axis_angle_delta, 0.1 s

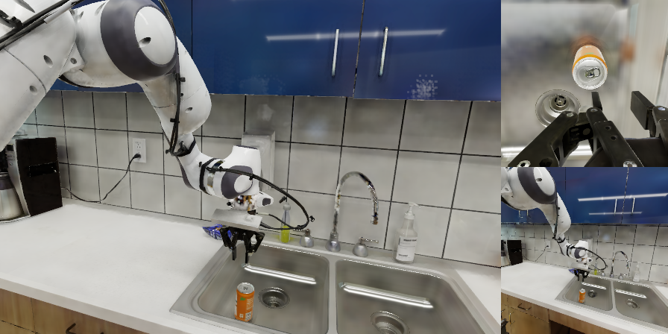R 638 -149 81, 4 2 -100, 0 100 2, 36. Camera -95 -365 516, 95 26 -19, 27 -96 4

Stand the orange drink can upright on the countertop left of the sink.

position: 0.3 -1.0 -3.1; rotation: -0.44 0.87 -0.23 2.2; gripper: 7.7
